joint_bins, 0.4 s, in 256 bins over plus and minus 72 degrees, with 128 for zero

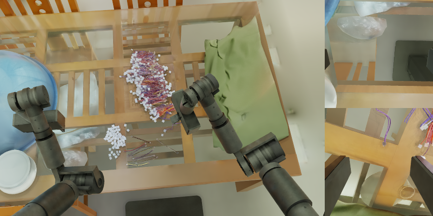R joints 145 -100 -115 -72 15 120 -77, 470 -97 93, 11 1 -99, 94 32 11, 47. L joints -121 -108 86 -105 23 133 10, 459 419 116, 2 0 -100, 2 -100 0, 80. Camera 80 10 1207, 37 -2 -93, -8 -100 -1

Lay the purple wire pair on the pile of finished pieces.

134 117 121 160 136 114 116 144 128 128 128 128 128 128 128 255
